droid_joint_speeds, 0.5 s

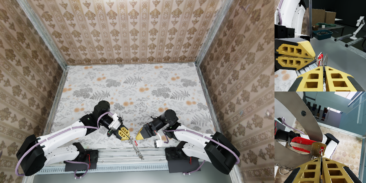R joints 41 62 16 58 -81 -95, 42 -41 244, -55 83 3, -24 -19 95, 2. L joints -51 64 35 7 78 18, 46 11 249, -60 -79 -8, -80 60 9, 2. Camera -148 -39 973, 53 -1 -85, -3 -100 -1

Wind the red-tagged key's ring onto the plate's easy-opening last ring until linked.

[0.02, -0.03, -0.02, -0.05, 0.03, -0.03, 1.00, -0.01, -0.03, -0.02, 0.03, -0.03, -0.02, 1.00]
